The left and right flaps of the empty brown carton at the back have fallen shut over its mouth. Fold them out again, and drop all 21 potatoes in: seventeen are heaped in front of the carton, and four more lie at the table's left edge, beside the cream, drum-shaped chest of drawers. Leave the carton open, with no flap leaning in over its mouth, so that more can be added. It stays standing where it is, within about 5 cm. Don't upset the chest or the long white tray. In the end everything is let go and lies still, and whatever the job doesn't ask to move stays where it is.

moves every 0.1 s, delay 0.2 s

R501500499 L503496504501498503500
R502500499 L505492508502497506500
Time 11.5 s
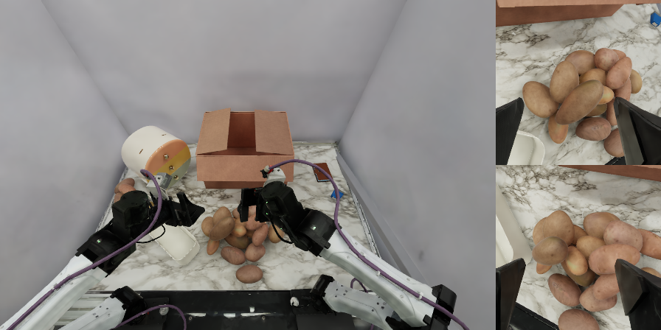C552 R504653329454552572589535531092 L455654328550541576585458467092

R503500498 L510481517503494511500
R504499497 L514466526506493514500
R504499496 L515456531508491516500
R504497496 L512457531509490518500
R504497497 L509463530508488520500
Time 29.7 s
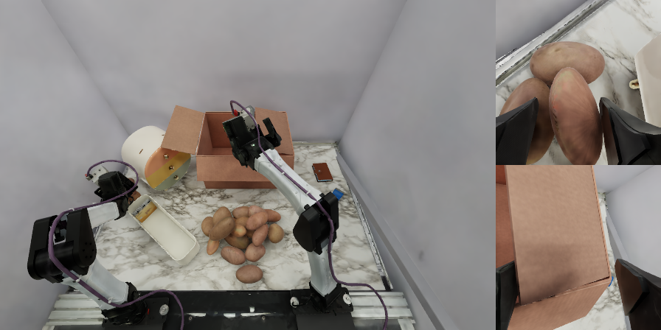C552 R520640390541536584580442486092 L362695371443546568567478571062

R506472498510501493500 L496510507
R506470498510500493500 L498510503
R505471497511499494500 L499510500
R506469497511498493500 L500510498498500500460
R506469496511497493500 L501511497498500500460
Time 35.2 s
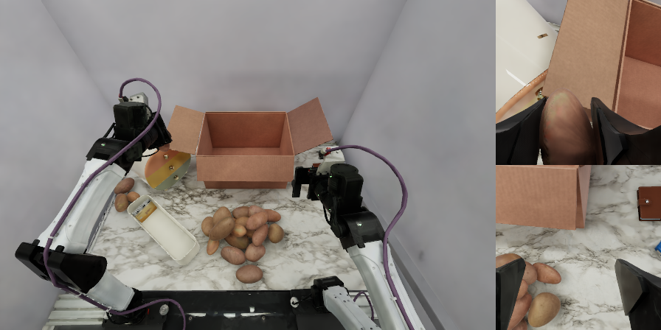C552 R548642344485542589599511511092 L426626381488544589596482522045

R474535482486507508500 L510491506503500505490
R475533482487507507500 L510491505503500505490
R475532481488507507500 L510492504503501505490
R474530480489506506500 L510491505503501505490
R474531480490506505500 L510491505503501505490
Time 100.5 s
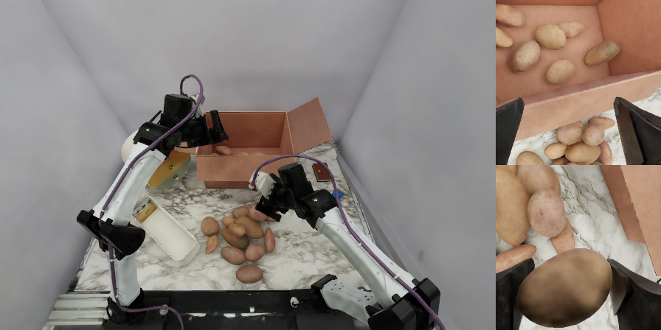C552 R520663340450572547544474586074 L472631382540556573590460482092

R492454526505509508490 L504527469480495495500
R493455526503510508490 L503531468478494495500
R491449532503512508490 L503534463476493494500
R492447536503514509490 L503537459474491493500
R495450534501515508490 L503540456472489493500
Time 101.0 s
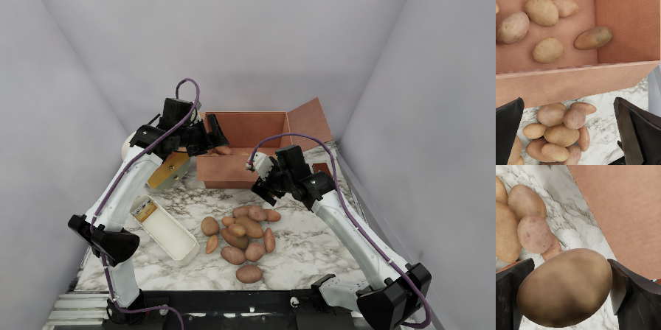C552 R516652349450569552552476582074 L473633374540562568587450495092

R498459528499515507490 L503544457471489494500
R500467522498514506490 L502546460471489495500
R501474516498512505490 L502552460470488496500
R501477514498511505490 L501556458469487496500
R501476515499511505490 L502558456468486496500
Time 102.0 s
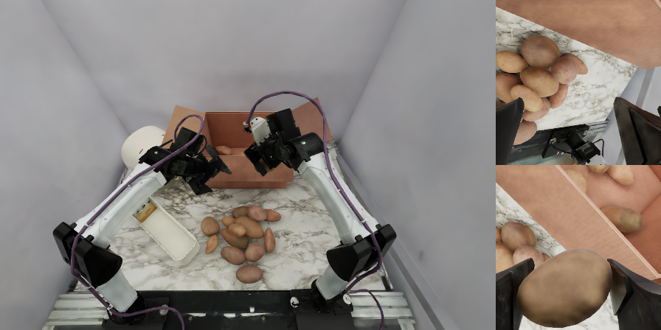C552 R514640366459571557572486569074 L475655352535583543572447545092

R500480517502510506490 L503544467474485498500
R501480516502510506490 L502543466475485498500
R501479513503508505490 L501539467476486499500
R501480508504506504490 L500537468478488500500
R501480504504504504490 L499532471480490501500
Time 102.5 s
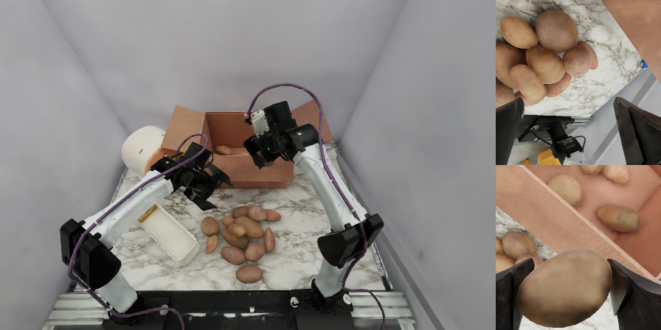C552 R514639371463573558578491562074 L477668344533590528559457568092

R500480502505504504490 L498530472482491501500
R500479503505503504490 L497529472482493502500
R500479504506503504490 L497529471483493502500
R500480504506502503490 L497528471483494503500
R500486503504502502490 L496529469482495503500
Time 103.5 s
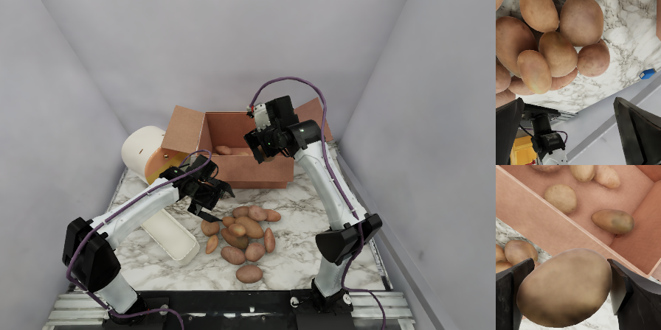C552 R514635373464570562581491558074 L479676337532593517545469584092

L493529468482498506500
L492529467482499506500
L492527469483499506500
L490527471484499507500
L489526473484499507500
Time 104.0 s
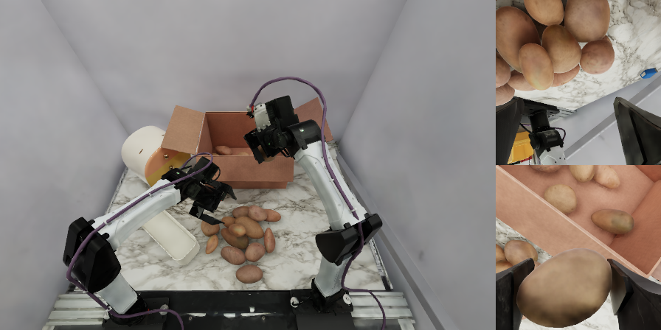C552 R514635373464570562581491558074 L481677335533593514543472585092

L489525474485500507500
L488525474485500507500
L488525474485500507500
L489524476486500507500
L492518482489500506500
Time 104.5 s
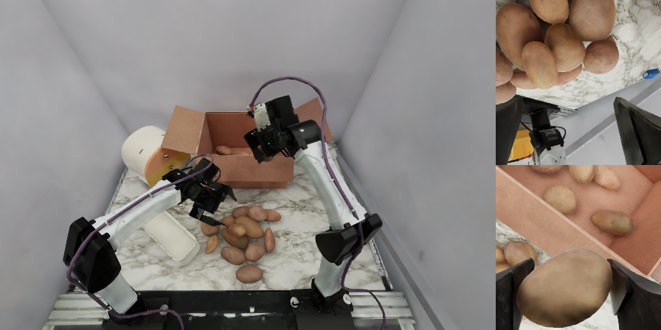C552 R514635373464569562581491558074 L481678333533594511543474586092

L495512489493500504500
L497507494496500502500
L498503498
hold
hold
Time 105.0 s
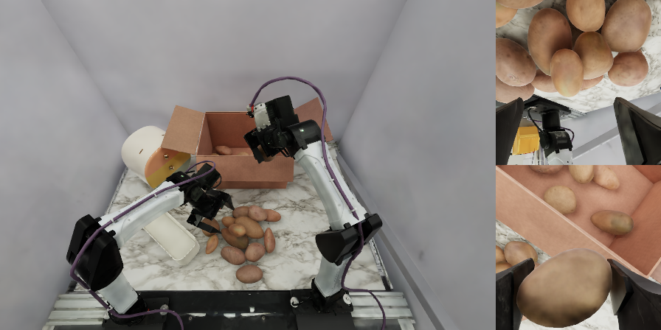C552 R514635373464569562581491558074 L478683328528596501544486589092

hold
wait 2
R500494505502502503490 L504506500502503499477
R500489511504504506490 L509512499503506499477
R500482519507507509490 L517521497504508498483
R501477525509510511490 L525526496505510497500
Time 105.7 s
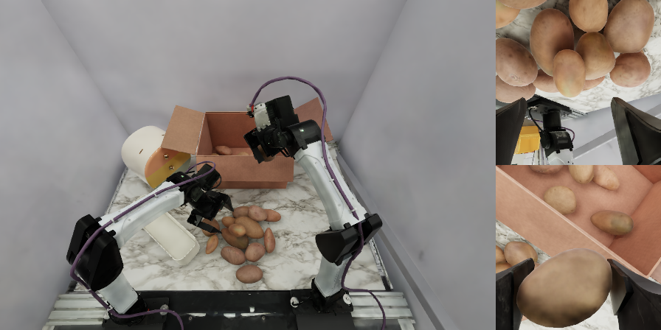C552 R514634373463569562581491558074 L478684327527596500545487589078

R501475531510512512490 L528526496505509497500
R499477536510513513490 L528522498505506497500
R498490542507512512490 L524516500505504497500
R499503547504512512490 L521513501505502497500
R500515548502510510490 L516509503505500497500
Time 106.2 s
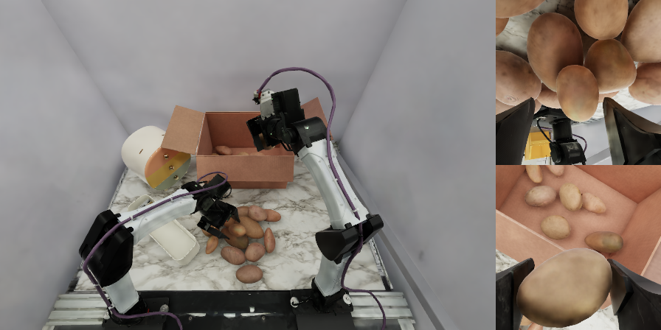C552 R514625381463557574588495548074 L485694323527596498552487584069

R501520548501508508490 L513507503504499498500
R499521544502507506490 L509505505504499498500
R496521541503505506490 L506506506504499499500
R494523537503505505490 L504507505503500499460
R493527535502504504490 L503507504503500500460
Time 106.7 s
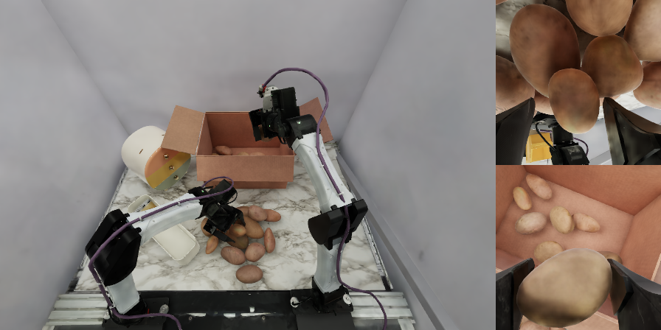C552 R515632396467553578592501538074 L490697322529596499553485584069

R493533532501504502490 L500507503502500501460
R494539530499504501490 L498506502501500502460
R497537524499504500490 L495496504502500501460
R498532519499504500490 L493486506503500501460
R500520508498503500519 L492474508505501501490
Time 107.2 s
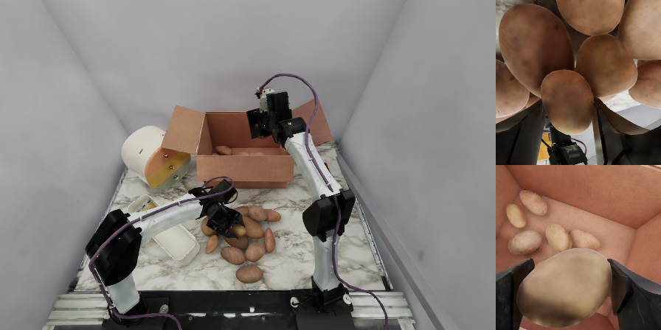C552 R513640407468550581593503536074 L491697323531595500552483583045

R501510501498502499519 L493462509507501500490
R502502491497500498518 L492449517511502499490
R505500481494499496500 L491439524515503497490
R507498476493498495500 L491438526516503496490
R509495468492497493500 L490439529518505495490
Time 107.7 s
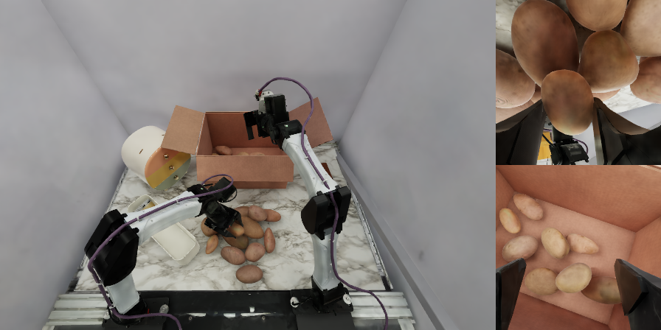C552 R512643410469549582594502534091 L489693323528596499553485583045

R510491463491495492500 L489443530519506495490
R510491459491494491500 L489444533520507495490
R509495454489490489500 L489443536521507494490
R509503448486487487500 L489440538523508494490
R506508454486487488500 L491448531520507494490
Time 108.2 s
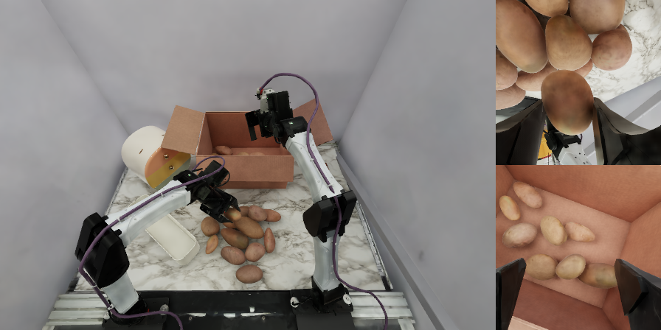C552 R515638403470553579593499536091 L486679333533594510555472579045

R504512454485485488500 L490448530521508495490
R503514453485483488500 L490448530521508495490
R502514456486484490500 L492449528520508495490
R501511454486482490500 L491446532522508495490
R500508453487481491500 L491448532522509495490
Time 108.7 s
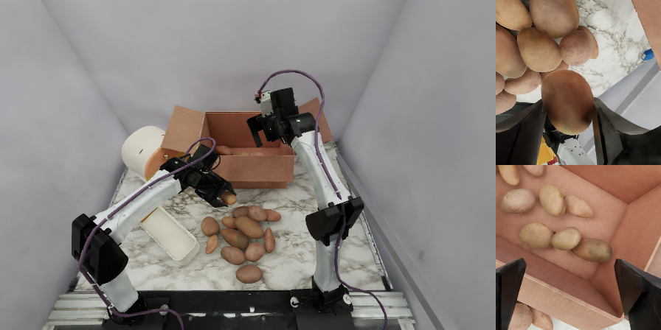C552 R518637393468563571588491547091 L483667344538590523558458570045

R500507459489484493500 L494456526518508496490
R499511452488481491500 L495460525517508496490
R498513446487478490500 L496466524515509498490
R496519438486474488500 L497470522513509498490
R493526433484471487500 L497471521513508498490
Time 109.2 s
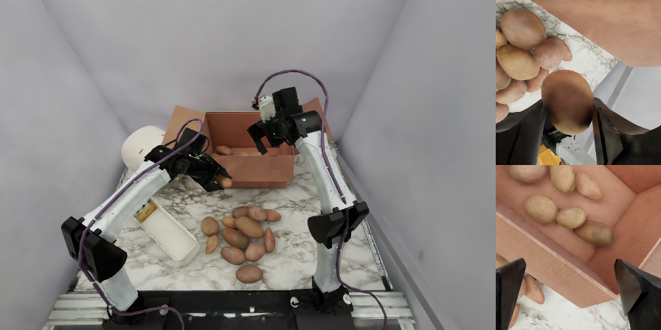C552 R519635383464569562578487561091 L479655353543583535560445558045

R492534434484472486500 L497473517512507498490
R492537438485473486500 L498473514512507498490
R493541442485474486500 L500472515512507497490
R494541445486475487500 L499472517512507497490
R493543447486475487500 L499473518512506497490
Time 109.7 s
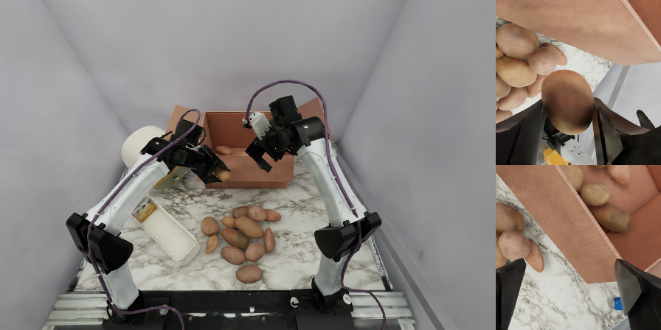C552 R516638367459578547557482580091 L478651358545581537563441551045

R492546448486474487500 L499473517512506497490
R490548451485473487500 L500474516512507497490
R490550453484472487500 L500473516512507497490
R490548458484473488500 L500474517512507497490
R491547460483475488500 L499475518513507498490
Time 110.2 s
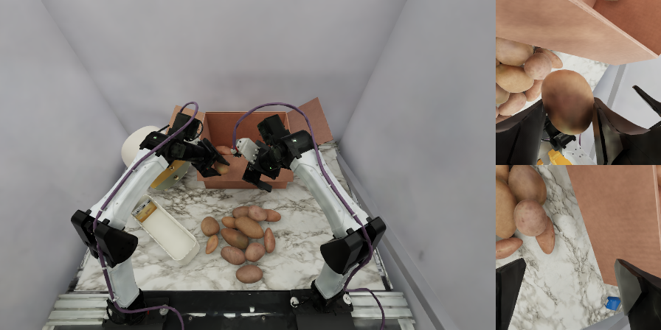C552 R512650354460587530531482593091 L478647363548578539565438544045

R491546463482476489500 L499478513511506498490
R492549464480477488500 L500479509510505498490
R494552465479479488500 L500481506509504498490
R496552464478481488500 L501480505509503497490
R499546464479484489500 L501480506509503497490
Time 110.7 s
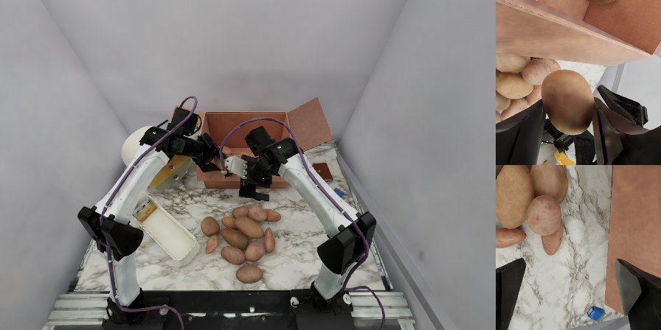C552 R506658349462591516504484599091 L478645366550577540566436539045

R500540465481486490500 L501480507509502497490
R502538466481487491500 L501480507508502497490
R503538466481488491500 L500482507508501497490
R504538467481489491500 L501487505506501498490
R504538467481489491500 L501495503503500499490
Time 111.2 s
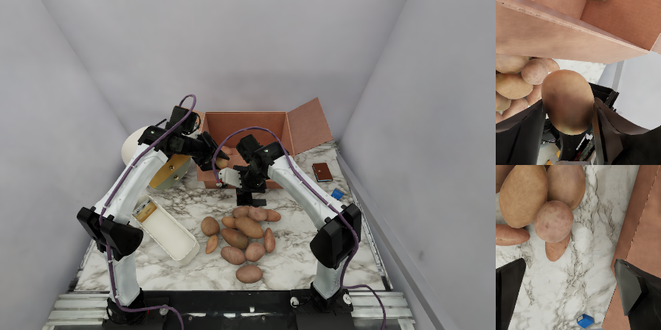C552 R503666346466594506489490599091 L478643367552575542566434536045

R504537468482490492500 L501497500
R505536469482491492500 L500498499
R506534470483492493500 L500499498
R505532472483493493500 L500499498
R504532472484493494500 L500499498
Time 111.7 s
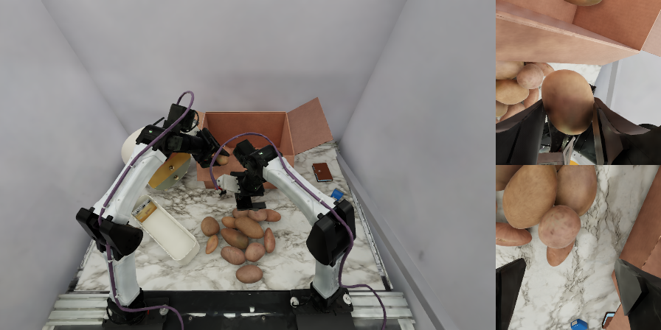C552 R502672345469595499481494598091 L478641368553572544566432532045

R504532472484493494500 L500500498
R505530472484494494500 L500500497
R505526472484495494500 L499500498
R505524473485496494500 L500500498
R506522473485497494500 L499498498
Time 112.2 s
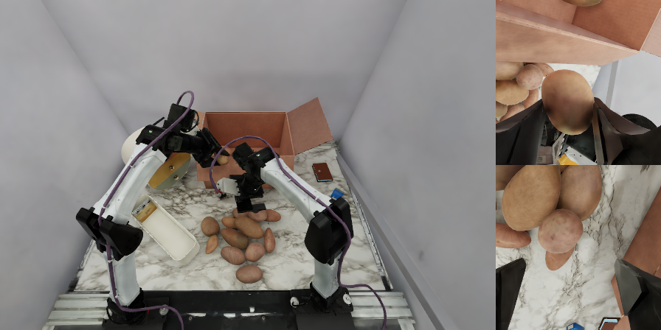C552 R501676344470595497477496597091 L478641368553572544566432532045

R506521472485497494500 L500498498
R506521472485497494500 L499498499
R507520474486497494500
R508513478489498495500
R507505485493499497500
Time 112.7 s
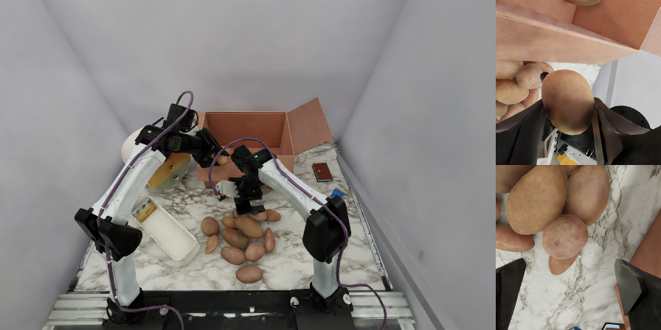C552 R501679342472596491475502597091 L478640368553572545566432532045

R505499492497500499500
R503498496
R502498499
R501497501
R501496502
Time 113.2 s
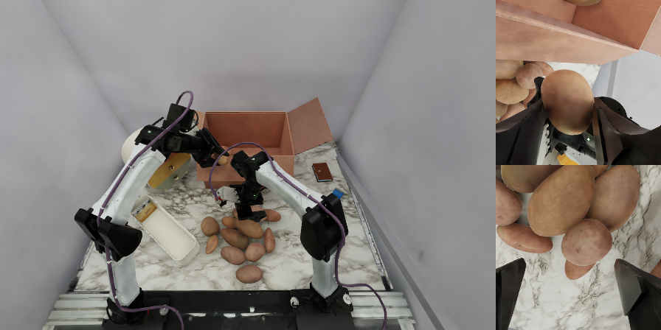C552 R502682337476595482474511596091 L478640368553572545565432532045

R500496502
R500496502
R501496502
R501496502
R500496502
R500497502
R500498502
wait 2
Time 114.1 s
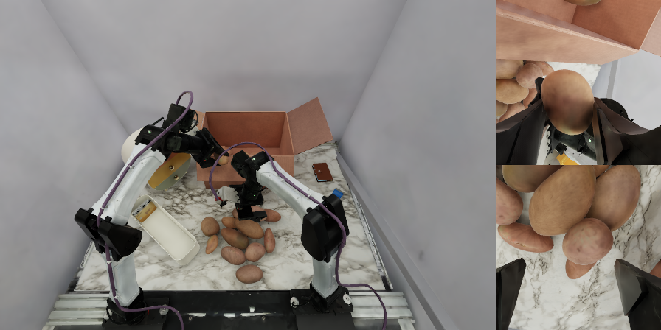C552 R502682337475595483474511596091 L478640368553572545565432532045

hold
R501509504 L499494506503501501490
R503519508 L498488512506502501490
R505531510 L497482519511504500490
R506539512 L496486524514506501490
R506541513 L493495528515507502490
R505540512 L493496533517508502490
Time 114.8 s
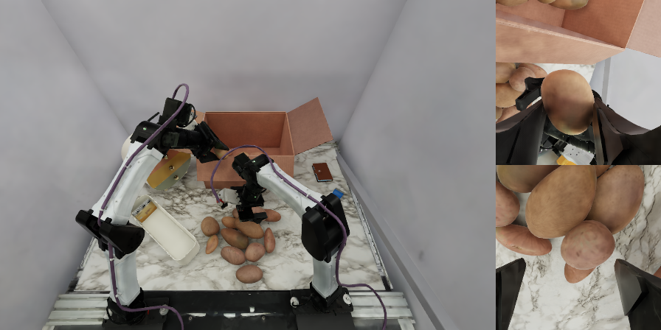C552 R504686337475595482474511596091 L478633370555568549565428527045

R503536511 L494498540520508501490
R503534509 L495498546523508501490
R502529507 L498503549524508502490
R502527505 L501512551524509503490
R501524503 L507524550522510504490
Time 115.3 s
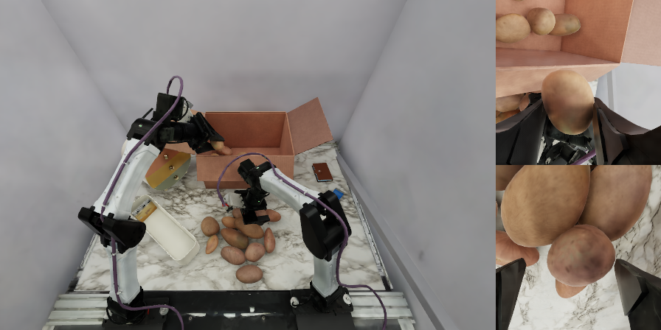C552 R506696340474595484474509596091 L473631380555559559567427511045

R501522503497499498500 L511532548520511505490
R501521501497500498460 L515534545518510504490
R502520501497500498460 L517533542516508503490
R501516500497500498460 L518533537514506502490
R503514497496500497460 L519533533511505501490
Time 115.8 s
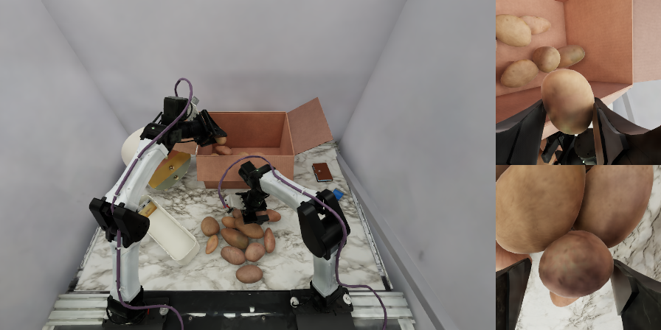C552 R506699341473595486473507596074 L475639394558550565570429492045

R501503497496501498460 L517529527509504501490
R499492498497503499460 L515524523508504501490
R496479498499505502490 L511513513506504501540
R492466501502508505490 L507502505505503501540
R490454503504512508490 L502491497504503502540
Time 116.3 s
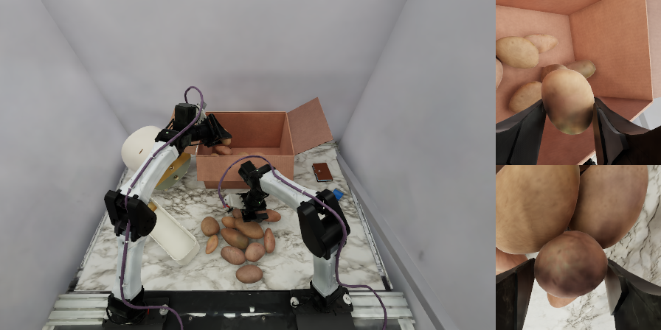C552 R506699341473595486473507596068 L478649403559546567571431486046

R488443505506514511490 L499485491503503502512
R487440505506515512490 L497480487502503503508
R491442509505515511490 L495475480501502504505
R495447512504515510490 L492467475501502504500
R499449516504515509490 L491464471500502504500
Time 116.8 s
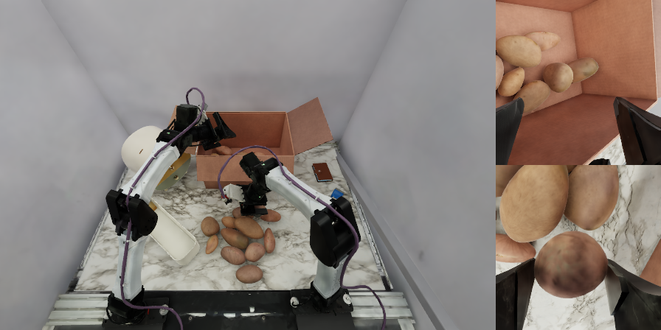C552 R504684342465594495483499599068 L478650402558548565572432487092

R500461513502513507490 L492468477501502503500
R504461516503513507490 L491472475501501504500
R506459519504513507490 L489479472499500506500
R506460520504512506490 L489484472498499507500
R508458525505513507490 L488486468498498508500
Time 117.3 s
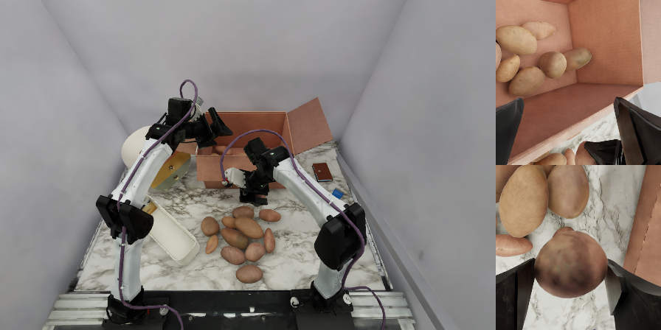C552 R505670347459591505497494600068 L475640395557551564573433488092

R510460526505513506490 L487489467498497509500
R510469524503513505490 L488493469498497509500
R510471527503514506490 L487500466496497511500
R510475530502516506490 L487509465494496513500
R507482526501514505490 L489515470494497512500
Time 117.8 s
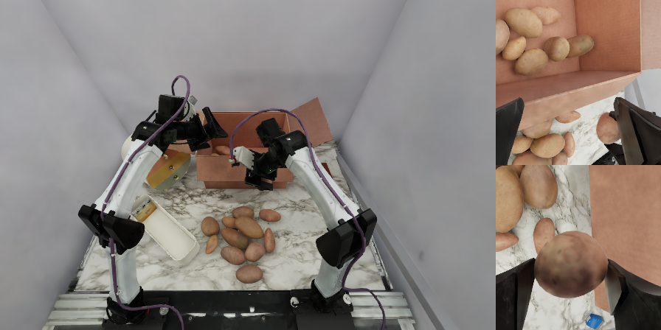C552 R510653355454587519512485598068 L472633384552555565577437492092

R506483525502513505490 L489522468492497514500
R504486522501513505490 L488525467491497516500
R503487522502512505490 L487530464489496518500
R502488523502512506490 L487533462489497519500
R502490522502511506490 L486536462489497520500
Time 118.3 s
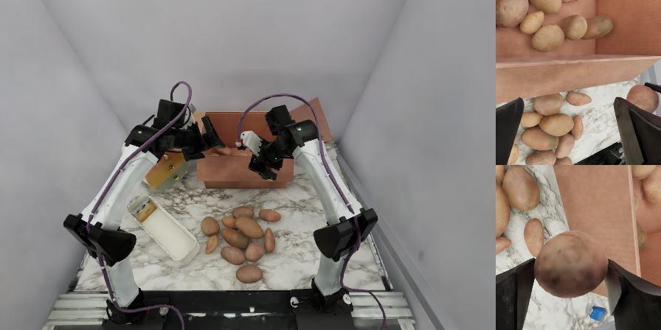C552 R514645362453584527526483595068 L469636372542566562584446500092

R501489523503511506490 L484538463489497520500
R500489523503510506490 L484539466490498520500
R499489523503510506490 L485540467490498519500
R499489524504510506490 L486541469491498518500
R499490524503511507490 L487541470493497517500
